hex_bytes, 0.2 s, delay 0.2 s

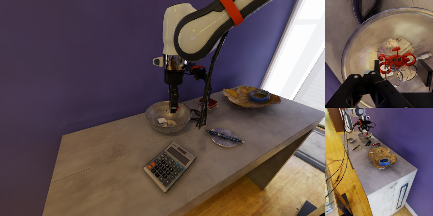R 37 291 463, -3 100 -1, 1 -1 -100, 58. Camera 382, -1 53 84, 100 2 0

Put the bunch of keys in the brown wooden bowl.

A896E9819800800800CB1
